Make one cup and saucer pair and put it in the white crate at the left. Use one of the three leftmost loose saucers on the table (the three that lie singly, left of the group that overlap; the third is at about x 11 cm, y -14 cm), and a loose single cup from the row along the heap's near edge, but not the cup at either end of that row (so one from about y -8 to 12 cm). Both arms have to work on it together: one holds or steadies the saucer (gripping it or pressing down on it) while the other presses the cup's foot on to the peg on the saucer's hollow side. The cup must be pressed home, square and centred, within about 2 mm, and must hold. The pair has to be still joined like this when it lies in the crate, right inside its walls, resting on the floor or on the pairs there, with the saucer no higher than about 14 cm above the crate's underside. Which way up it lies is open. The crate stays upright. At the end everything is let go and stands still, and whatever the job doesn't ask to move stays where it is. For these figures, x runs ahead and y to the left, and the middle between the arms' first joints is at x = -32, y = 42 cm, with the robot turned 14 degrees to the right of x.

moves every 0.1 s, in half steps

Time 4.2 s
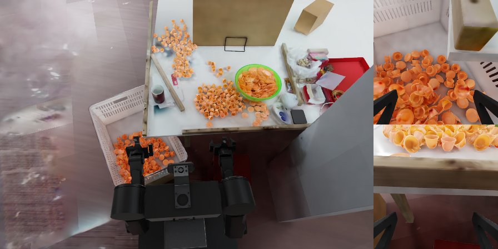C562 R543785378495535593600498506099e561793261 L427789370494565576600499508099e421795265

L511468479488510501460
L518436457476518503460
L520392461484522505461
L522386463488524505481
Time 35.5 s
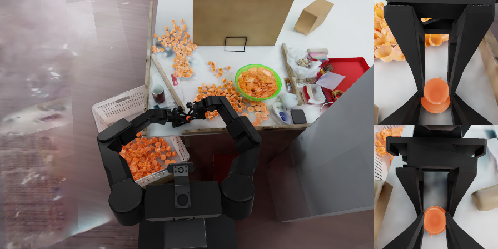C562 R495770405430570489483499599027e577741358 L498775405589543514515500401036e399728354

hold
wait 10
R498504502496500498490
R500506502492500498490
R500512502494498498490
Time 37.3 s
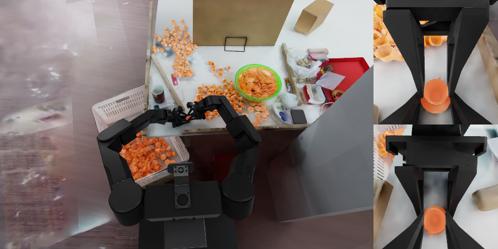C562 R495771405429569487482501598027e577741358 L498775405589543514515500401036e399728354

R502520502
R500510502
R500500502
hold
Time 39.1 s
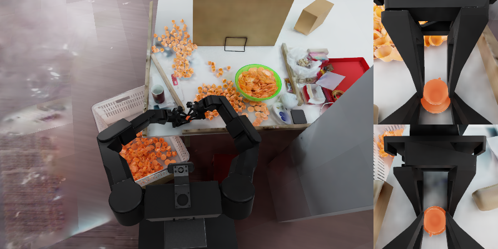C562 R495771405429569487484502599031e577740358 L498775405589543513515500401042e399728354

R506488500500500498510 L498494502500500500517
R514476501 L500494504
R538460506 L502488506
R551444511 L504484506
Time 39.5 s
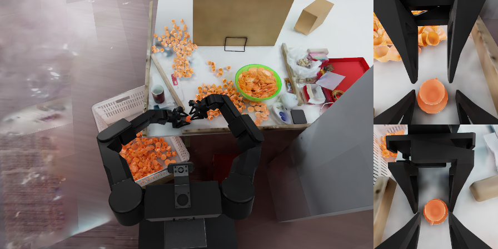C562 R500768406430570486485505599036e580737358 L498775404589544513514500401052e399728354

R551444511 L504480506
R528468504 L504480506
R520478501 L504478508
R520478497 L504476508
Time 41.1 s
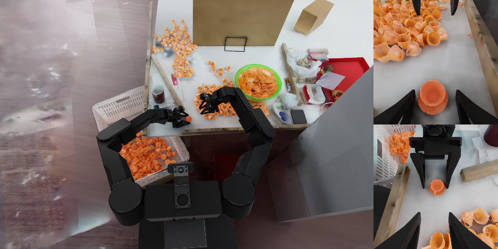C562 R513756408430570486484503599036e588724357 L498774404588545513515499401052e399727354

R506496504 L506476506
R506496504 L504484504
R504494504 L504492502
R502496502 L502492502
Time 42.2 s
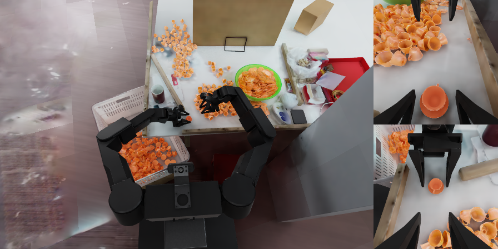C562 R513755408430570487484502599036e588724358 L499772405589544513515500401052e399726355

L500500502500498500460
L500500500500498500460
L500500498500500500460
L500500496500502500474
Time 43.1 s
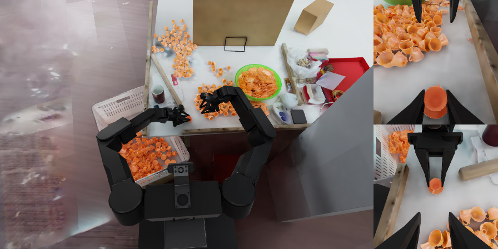C562 R513755408430570487484502599036e588724358 L499771405589544513515499401027e398725354

L471440484
L449436475502500502490
L431450474502496506490
L442476469500498508490
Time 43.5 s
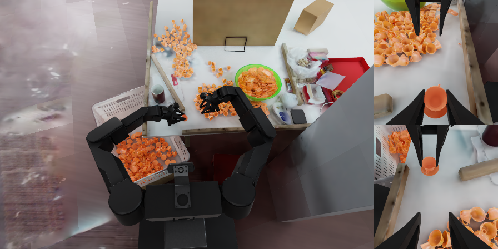C562 R513755408430570487484502599036e588724358 L491761400587547513516499401027e389720350

L446488461500500508490e446494461
L440494459499500510490e446496457
L432494458498498508490
L428506456495498512490
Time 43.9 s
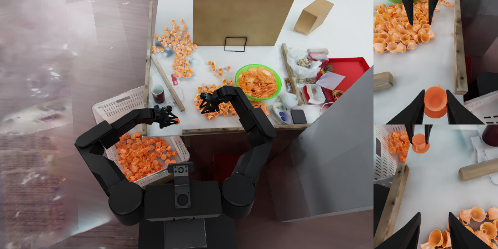C562 R513755408430570487484502599036e588724358 L480759393584553513516500401027e380717343

L433508452497500512490
L435506452497498512490
L430508454497498514490
L433504452497500512490e453492443
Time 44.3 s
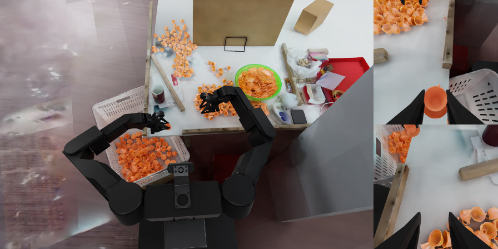C562 R513755408430570487484502599036e588724358 L468760385579560513516500401027e371714334

L432504456497498512490e455494443
L434502456497496510490
L433508452495498512490
L433508452495498512490
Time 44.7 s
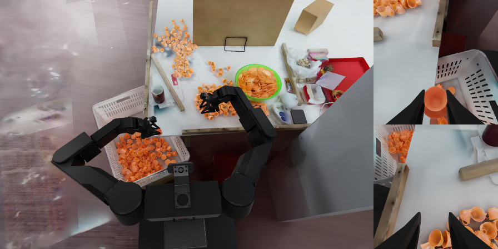C562 R513755408430570487484502599036e588724358 L456760377574566513517500401027e363712323

L432506456497498512490
L431506452497498514490
L432506454497498514490
L432504454497498512490
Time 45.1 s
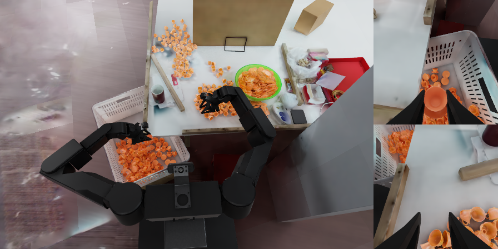C562 R513755408430570487484502599036e588724358 L444761368568572512517500401027e357708312

L432506454497498512490
L430506456497496514490e476490433
L432522462497496516490e481496441
L438536465497496514490
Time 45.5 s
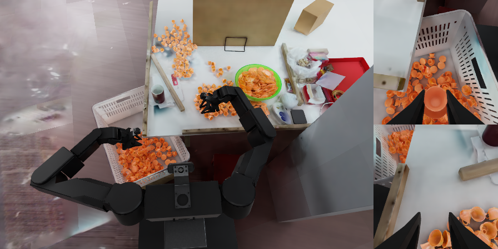C562 R513755408430570487484502599036e588724358 L432762361561578512518501402027e353706302

L442544465495496516490
L455558476493496516490
L469574484493498516490
L475582489491498514490
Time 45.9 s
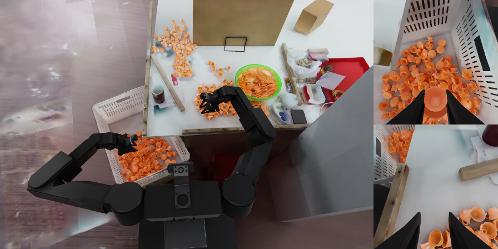C562 R513755408430570487484502599036e588724358 L424773357552585511518501402027e353707299

L482582497493498514490
L488584505495496512490
L494586504493498510490
L490588501491498510490
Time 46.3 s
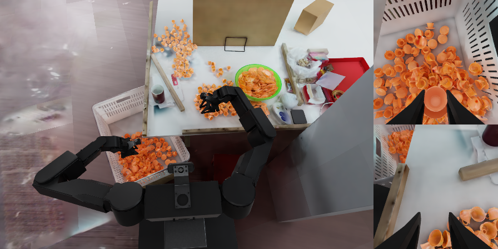C562 R513755408430570487484502599036e588724358 L423787358546588510519501402027e354712303

L488586505493498510490
L488586505496498508490e513548523
L490582503496498506490e513550517
L492572504496496502490
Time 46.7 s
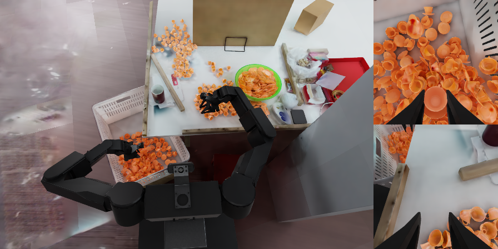C562 R513755408430570487484502599036e588724358 L422802359542590508519500402027e356719308

L492556508
L490548507
L490534501
L492532498
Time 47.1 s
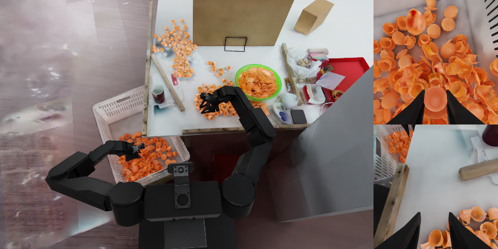C562 R513755408430570487484502599036e588724358 L422808361543590509520501402027e358723310

L492530498
L492534496
L494530496
L492528496
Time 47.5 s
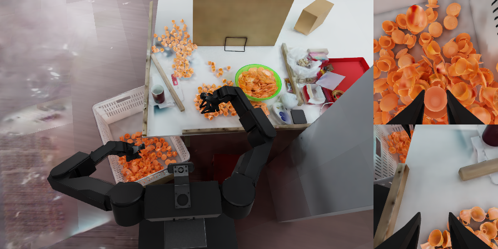C562 R513755408430570487484502599036e588724358 L422811361543590510520501402027e358724311

L492530494
L492532494
L492528492
L494520492
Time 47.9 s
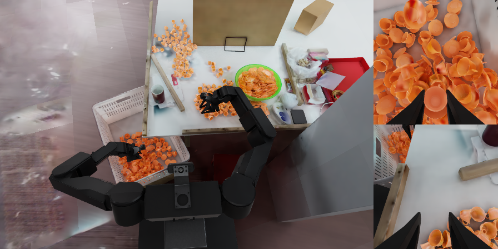C562 R513755408430570487484502599036e588724358 L422813362543590510520501402027e359726312

L492514494
L492514494
L492514494
L492514494
L496510494
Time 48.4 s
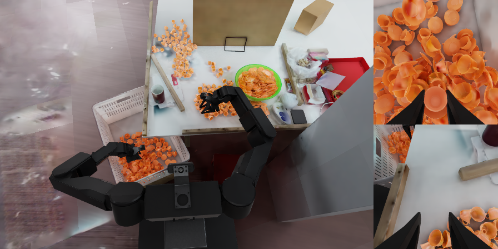C562 R513755408430570487484502599036e588724358 L421815361542590509520500402027e359726312

L498506496
hold
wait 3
L500500500500500500520
L500500500500500500520
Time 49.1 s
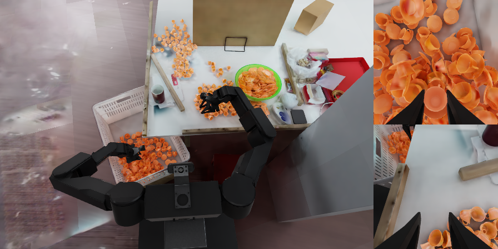C562 R513755408430570487484502599036e588724358 L421815361542590509520500402034e359726312

L500500500500500500519
hold
hold
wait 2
L492474498
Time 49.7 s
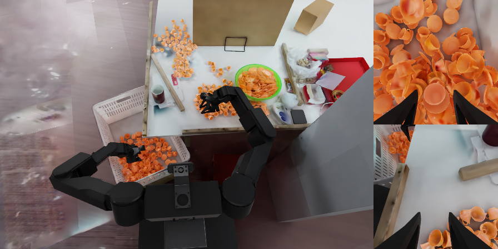C562 R513755408430570487484502599036e588724358 L421815361542591508520500402045e359725311

L486448495
L480412499
L472388502
L474374505506500500500
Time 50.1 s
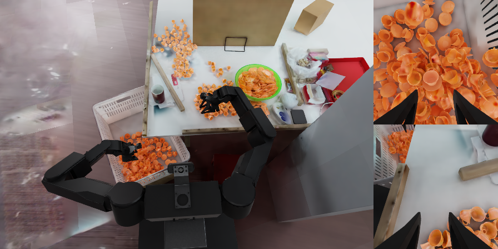C562 R513755408430570487484502599036e588724358 L417802358541591505521497402045e356719307

L478372503506500498500
L486416505508500498500
L492462506506500500500
L500490498
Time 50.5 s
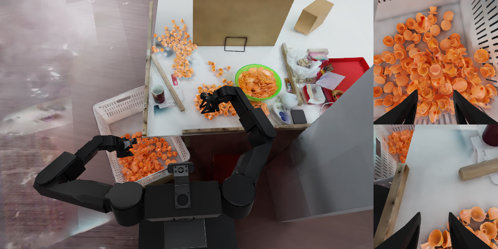C562 R513755408430570487484502599036e588724358 L414789360541591508521499402045e354712302

L502492498
L500492496
L500492496
L502492498
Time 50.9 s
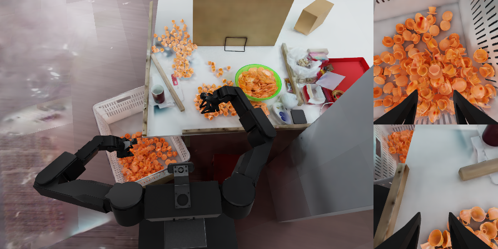C562 R513755408430570487484502599036e588724358 L415789359542591508520499402045e354712302

L498494500
L498494502
L496496502
hold
